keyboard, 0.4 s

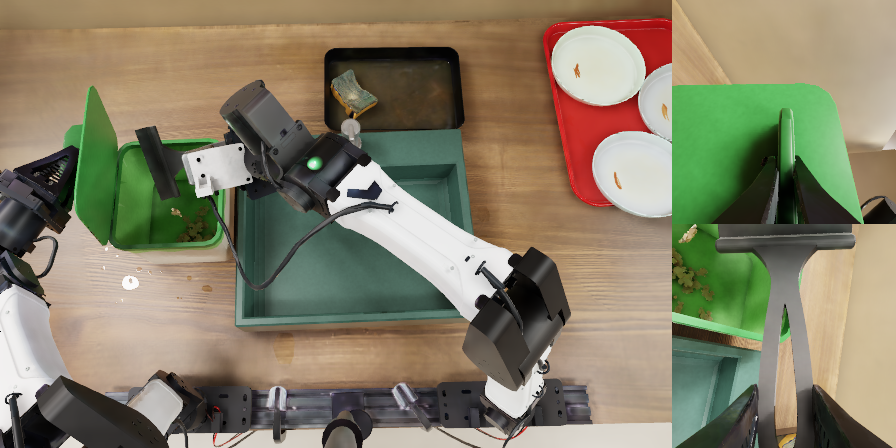R -152 670 327, -54 71 45, -19 -63 76, 31. L -361 615 292, 45 11 89, 20 -98 2, 9. Camera 900, -1 95 31, 100 1 0

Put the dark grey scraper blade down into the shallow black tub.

R> f2 s2 i1 q1 l1 x31 L> x9
